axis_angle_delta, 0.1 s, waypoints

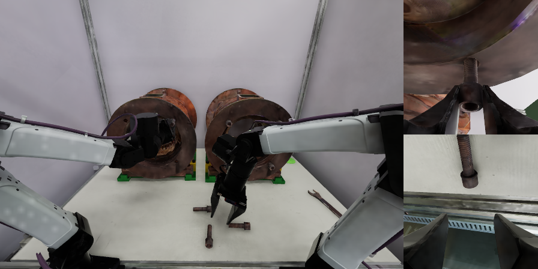R 128 -67 101, 6 28 -96, -14 -95 -29, 45. L 350 133 301, 99 12 -1, -3 30 95, 22. Camera -238 -42 500, 93 8 -37, 9 -100 0

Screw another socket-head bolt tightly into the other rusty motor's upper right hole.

right position: 0.0 0.0 0.0; rotation: -0.38 0.11 -0.92 0.3; gripper: 4.4
left position: 1.3 -0.1 0.0; rotation: 0.90 0.30 -0.33 1.2; gripper: 0.0
